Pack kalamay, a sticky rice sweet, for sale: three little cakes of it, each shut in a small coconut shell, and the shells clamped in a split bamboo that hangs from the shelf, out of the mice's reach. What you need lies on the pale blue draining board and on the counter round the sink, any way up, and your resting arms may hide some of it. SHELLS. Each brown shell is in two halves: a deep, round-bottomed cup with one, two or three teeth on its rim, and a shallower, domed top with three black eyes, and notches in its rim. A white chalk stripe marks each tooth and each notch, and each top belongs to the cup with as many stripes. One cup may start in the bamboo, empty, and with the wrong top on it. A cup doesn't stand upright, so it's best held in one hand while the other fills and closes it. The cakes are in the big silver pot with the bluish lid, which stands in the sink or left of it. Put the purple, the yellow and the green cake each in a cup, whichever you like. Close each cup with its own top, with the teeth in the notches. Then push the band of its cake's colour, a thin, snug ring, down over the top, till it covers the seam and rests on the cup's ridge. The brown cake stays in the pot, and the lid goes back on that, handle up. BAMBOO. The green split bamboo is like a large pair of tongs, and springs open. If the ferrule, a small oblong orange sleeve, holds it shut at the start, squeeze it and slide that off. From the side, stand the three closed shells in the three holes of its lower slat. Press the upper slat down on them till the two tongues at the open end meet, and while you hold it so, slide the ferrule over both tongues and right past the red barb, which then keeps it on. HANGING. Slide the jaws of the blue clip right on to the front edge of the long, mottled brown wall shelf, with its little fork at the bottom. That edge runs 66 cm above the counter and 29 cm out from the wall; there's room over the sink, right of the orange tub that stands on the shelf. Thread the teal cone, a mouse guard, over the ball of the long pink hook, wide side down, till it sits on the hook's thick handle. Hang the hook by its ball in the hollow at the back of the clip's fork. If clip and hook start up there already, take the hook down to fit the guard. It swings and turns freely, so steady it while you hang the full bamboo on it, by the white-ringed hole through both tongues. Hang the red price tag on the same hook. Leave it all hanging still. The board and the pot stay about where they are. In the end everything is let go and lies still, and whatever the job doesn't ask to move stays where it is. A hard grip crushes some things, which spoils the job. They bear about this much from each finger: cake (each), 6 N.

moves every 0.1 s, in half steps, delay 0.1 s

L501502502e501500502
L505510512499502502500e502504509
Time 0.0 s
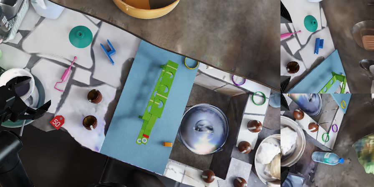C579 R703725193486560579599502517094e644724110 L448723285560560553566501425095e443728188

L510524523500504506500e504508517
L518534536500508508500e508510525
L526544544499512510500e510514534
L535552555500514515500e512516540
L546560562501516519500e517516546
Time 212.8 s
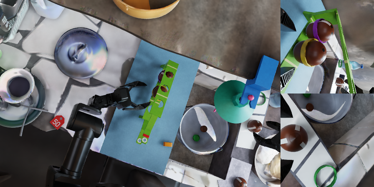C579 R673786252470585544582499558077e673711145 L544774288592535520522499402070e464744193

R497514505
R497514510
R494516507
R494512507
R496514507
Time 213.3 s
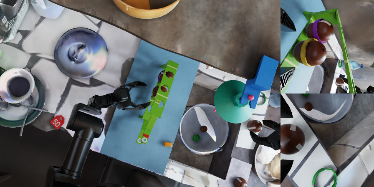C579 R671789253470585544582499558077e672714147 L544774288592535520522499402070e464744193

R496514507
R499510504
R499502502500500500460
R500500500500500500460
R500500500500500500460
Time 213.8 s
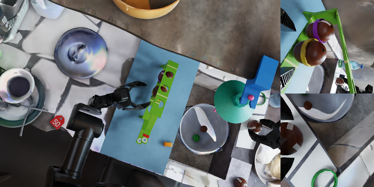C579 R671791254470585544582499558061e671715148 L544774288592535520522499402070e464744193

R500502500500500500460
R500502500500500500460
R500502500500500500460
R500490500
R500478500
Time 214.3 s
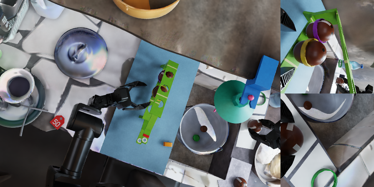C579 R671791254470585544582500557061e672715148 L544774288592535520522499402070e464744193

R500478500
R499474502
R498472499
R500476500
R500488500
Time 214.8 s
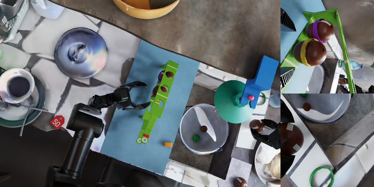C579 R671785255470585544582499557061e673713147 L544774288592535520522499402070e464744193

R498496499
hold
R498496499
hold
hold
hold
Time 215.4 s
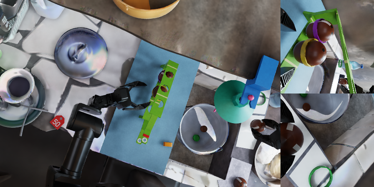C579 R671784254470585544582499557061e673712147 L544774288592535520522499402070e464744193

hold
R490500499498500506490e499502504
R466498495495500519490e497506505
R435494495493502535490e494514509
R404484494491504549490e490520508
R384464493490502562490e487522509
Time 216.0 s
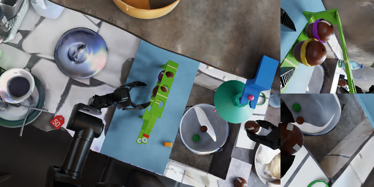C579 R657783253450577540580523556061e672715149 L544774288592535520522499402070e464744193

R374442492490500572490e487524511
R375420494491500576490e484526512
R385400497494498577490e482526512
R402388495497494574490e482526512
R425388493497492567490e484524512
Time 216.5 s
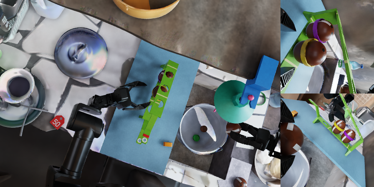C579 R625760250410529533543571555061e668720151 L544774288592535520522499402070e464744193

R448396495499494560490e486520513
R469418498501496544490e489514510
R486452498500498525490e494508507
R496482501499498510490e497504503
hold
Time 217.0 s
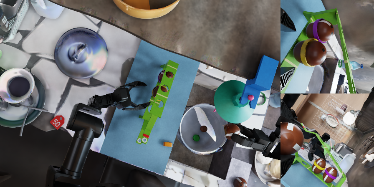C579 R617742248404498528515582556061e666724153 L544774288592535520522499402070e464744193

hold
hold
hold
R485494500500500506490e494508500
R451468498501494527490e479524509
R409434491500486554490e458546518
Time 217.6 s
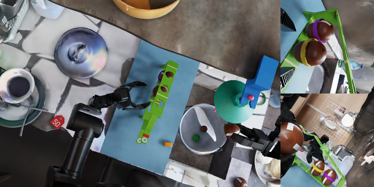C579 R613739249404490527507582556061e662727155 L544774288592535520522499402070e464744193

R386402485499480574490e439560528
R391378482500476587490e424566532
R409366476501472591490e414564536
R438368476500470587490e412556535
R466384479501474577490e418544530
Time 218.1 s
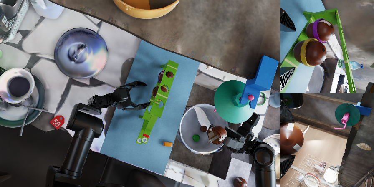C579 R590708244435425509437560549061e647740161 L544774288592535520522499402070e464744193

R488410484502480563490e432532522
R495448488501486537490e457518514
R498482493500494515460e484506504
R499498498499500502460
R500500500500500500460
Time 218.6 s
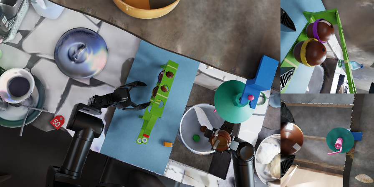C579 R588695242459409503418538543060e636746165 L544774288592535520522499402070e464744194

hold
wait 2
L490424553527496499500e494496523
L476270632578490495500e478486569
L478302608565492496500e482486559
L485332566550496497500e485486548
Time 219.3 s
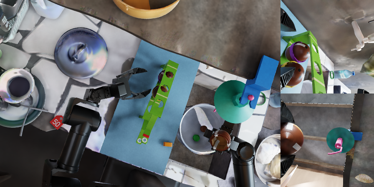C579 R588695242459409503418538542060e636746165 L541744305591524534526531409070e462743199

L494416530525498498500e494494523
L496450515515498500500
hold
hold
hold
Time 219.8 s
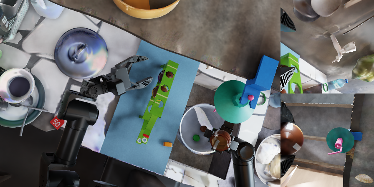C579 R588695242459409503418538542060e636746165 L540734308591519537527541413070e462742205

hold
L539486471503512495500e512508501
L633440388512544485500e540522506
L713382285525578474500e571534514
L642410345522554481500e551522511
L615396319526558478500e557520513
L609380272533570476500e568522516
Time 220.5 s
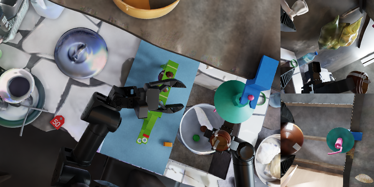C579 R588695242459409503418538542060e636746165 L573715271600502494494553416070e472747206

L581390300531560477500e561518514
L527452414515524489500e527506509
L505488481503506497500
hold
hold
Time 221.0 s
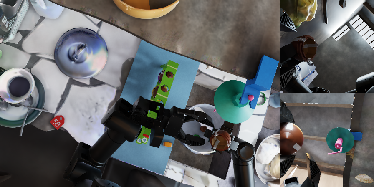C579 R588695242459409503418538542060e636746165 L584701246595495468479565427070e480750205

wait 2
L505498495492490492500
L510498492484480483500
L514500487480480482500e483502431
L514500487481484485500e474494450
L510504486487488488500
L511502490493494494500
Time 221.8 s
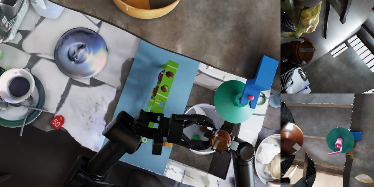C579 R588695242459409503418538542060e636746165 L587700244596478486501556417070e478750196

L512498495e483494510
L511496499e476492523
L509500496
L509498496498500499500
L509498498
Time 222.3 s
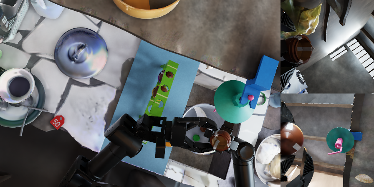C579 R588695242459409503418538542060e636746165 L589700243596477487501555416070e476749196

L506498500e487496511
L506498500e486494515
L507500498
L506498500
L508500502
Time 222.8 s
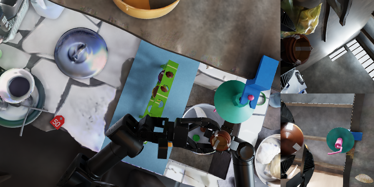C579 R588695242459409503418538542060e636746165 L591699243596477487502554416070e475749198

L508498500
L508498500
L506498500e493496511
L506498500e491496512
L507500498
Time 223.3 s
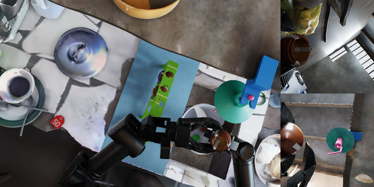C579 R588695242459409503418538542060e636746165 L592699243596477487502554416070e475749199

L506498500
L504500501500498500460
L501500502500498500460
L500500500500500500460
L499500502500500500460
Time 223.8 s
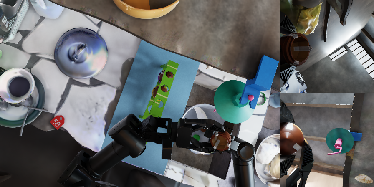C579 R589695242459409503418538543060e636746165 L593699243596477487502554416060e475749200

L500500500500500500460
L500500500500500500460
hold
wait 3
R498500499500500500514
R498500499500500500514
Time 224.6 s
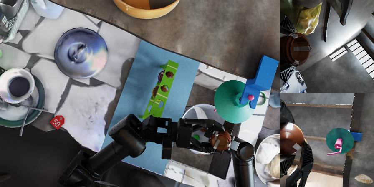C579 R589695242459409503418538543060e636746165 L593699243596477487502554416060e475749200

R498500499500500500512
R502498499499500502506
hold
hold
hold
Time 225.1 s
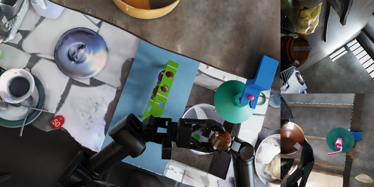C579 R588695242459409503418538542073e636746165 L593699243596477487502554416060e475749200

hold
R504510499
R508520500
R508518502
R508518502
R508520500
R508520502
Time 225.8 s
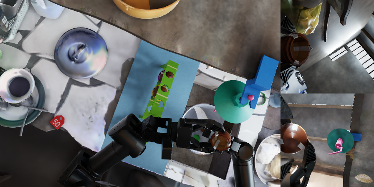C579 R590699242460408502418537543073e636746165 L593699243596477487502554416060e475749200

R508516502
R508516502
R508516502
R508512502
R508512502501500498474
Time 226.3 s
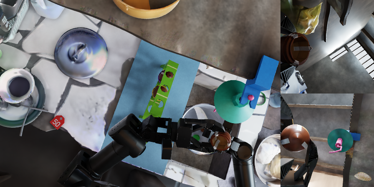C579 R591703242460408503417537542073e637745165 L593699243596477487502554416060e475749200

R506512502501500498474
R506510502500502500480
R506510502500502500493
R506510502
R504510501
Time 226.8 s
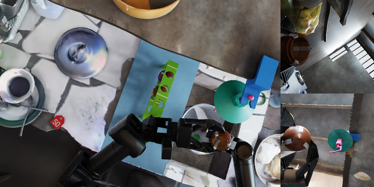C579 R593705242459409502418538543048e637745165 L593699243596477487502554416060e475749200

R504506501
R504508501
R506508502
R506508502
R506508502
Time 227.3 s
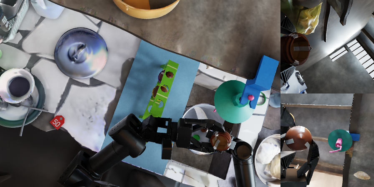C579 R593706241459409502418538543048e638745165 L593699243596477487502554416060e475749200

R504508501
R504508501
R504508501
R505508503
R503506503
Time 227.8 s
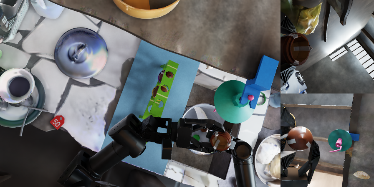C579 R594708241459409502418538543048e638745165 L593699243596477487502554416060e475749200

R502502501
R502502501
hold
R496506501501500496500e503498503
R478522505502502484500e509496504
R457544507504504468500e516492508
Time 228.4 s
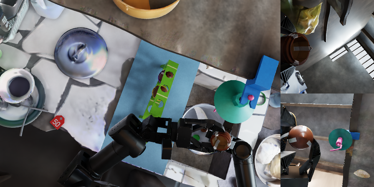C579 R592710242455411502420541544048e639744166 L593699243596477487502554416060e475749200

R444568508508506453500e524486510
R438592509511508441500e529482514
R443614506517508434500e533480515
R456632503521504429500e535476517
R475642502524502426500e535474517
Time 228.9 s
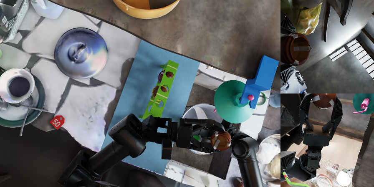C579 R577737243415448497455570555048e646740169 L593699243596477487502554416060e475749200

R498644499527500428500e536472513
R519640497530498431500e534472511
R534630496529494435500e532474511
R544614497527492443500e529476509
R546590498522492454500e523480508
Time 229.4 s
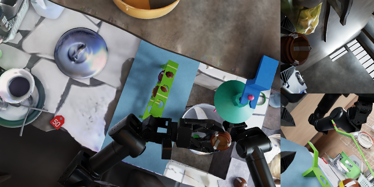C579 R582772242401508488496567574048e654734171 L593699243596477487502554416060e475749200

R540566498515494467500e517484505
R525538500509496480500e510490503
R512516501504498493500e504496501
R504504501
hold
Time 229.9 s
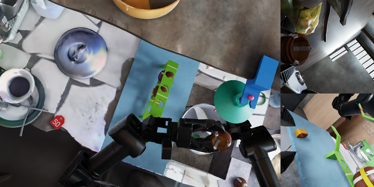C579 R588781242404525486504561579048e656731172 L593699243596477487502554416060e475749200

hold
hold
R501504502503500497500e502498501
R507520504506498491500e501498502
R513540505515496483500e501498504
R520558509521492474500e498498506
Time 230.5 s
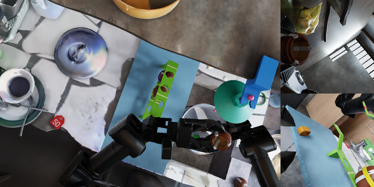C579 R589785243406532486507556582048e657731173 L593699243596477487502554416060e475749200

R527572509527488468500e497498510
R534578513532484465500e499498512
R539582508533480461500e499498512
R544584507535474460500e498496514
R547580504537468462500e498496514
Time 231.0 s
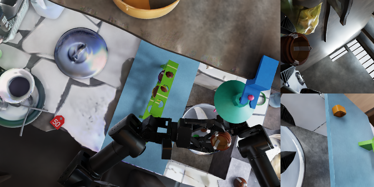C579 R598806245425565486505527596048e656730175 L593699243596477487502554416060e475749200

R548576500534464463500e498496516
R549570494530460464500e498496514
R546564489527456468500e498496514
R545556485524458471500e499496512
R544550481519460474500e500496508
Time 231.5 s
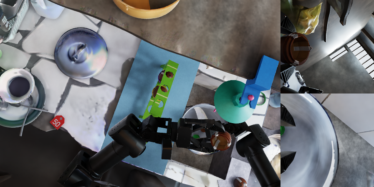C579 R611824243455588485473502596048e656729179 L593699243596477487502554416060e475749200

R539540479514462479500e500496508
R534532482510468484500e500496508
R524522488507478489500e498498506
R515514491504488493500e499500504
R504506499501494496500e499500502
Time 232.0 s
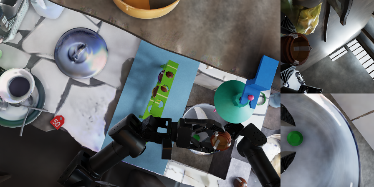C579 R619831238472594484450500587048e656729180 L593699243596477487502554416060e475749200

hold
hold
hold
hold
R496510499
R493520496
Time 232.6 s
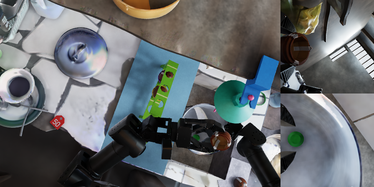C579 R619832238472595483449500586048e655729181 L593699243596477487502554416060e475749200

R493518496
R493518494
R493520494
R491520494
R493518494
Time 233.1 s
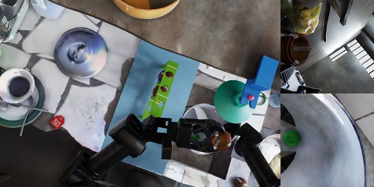C579 R617836238472595483449500586048e653731182 L593699243596477487502554416060e475749200

R495518497
R495518495
R495514495
R495508497499502502495
R497504497499500502495
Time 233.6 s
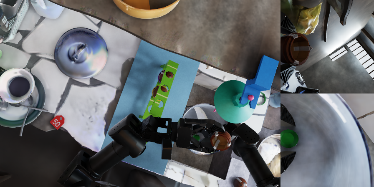C579 R617839237472595483449500586047e651732183 L593699243596477487502554416060e475749200

R499502498500500500495
R498500499500500500495
R498500499502500501495
R498500499500500500495
R498500499500500500495
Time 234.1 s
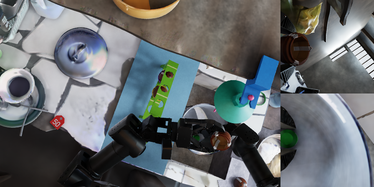C579 R616840237472595483449500586039e651732183 L593699243596477487502554416060e475749200

R498500501500500500495
R500500500500502500495
hold
hold
hold
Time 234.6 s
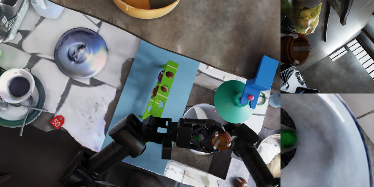C579 R616840237472595483450500586036e651732183 L593699243596477487502554416060e475749200

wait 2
R502488501
R503478503
R503480505
R501480504
R503474503
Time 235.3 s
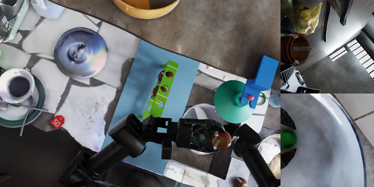C579 R617836237472595483450500586036e653731181 L593699243596477487502554416060e475749200

R503480505
R499490504
hold
hold
hold
